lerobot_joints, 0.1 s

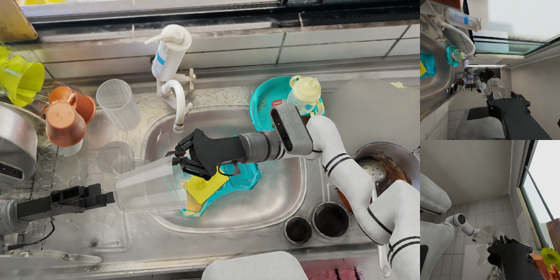R joints 49 116 -108 -35 -22 -91 69, 291 105 339, -19 88 44, 97 23 -4, 7. L joints -9 -68 109 51 10 112 -158, 242 222 332, 11 -98 15, -2 15 99, 62. Camera 107 58 928, 34 -3 -94, -8 -100 0
{"right_j1.pos": 48.6, "right_j2.pos": 116.0, "right_j3.pos": -108.3, "right_j4.pos": -35.2, "right_j5.pos": -22.3, "right_j6.pos": -90.9, "right_j7.pos": 68.9, "right_grip.pos": 11, "left_j1.pos": -8.9, "left_j2.pos": -68.3, "left_j3.pos": 109.0, "left_j4.pos": 50.6, "left_j5.pos": 10.4, "left_j6.pos": 112.1, "left_j7.pos": -158.0, "left_grip.pos": 100}

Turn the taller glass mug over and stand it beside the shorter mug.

{"right_j1.pos": 43.4, "right_j2.pos": 112.6, "right_j3.pos": -110.3, "right_j4.pos": -46.8, "right_j5.pos": -24.6, "right_j6.pos": -82.5, "right_j7.pos": 72.6, "right_grip.pos": 0, "left_j1.pos": -5.4, "left_j2.pos": -65.4, "left_j3.pos": 107.0, "left_j4.pos": 50.4, "left_j5.pos": 7.6, "left_j6.pos": 112.7, "left_j7.pos": -159.2, "left_grip.pos": 100}
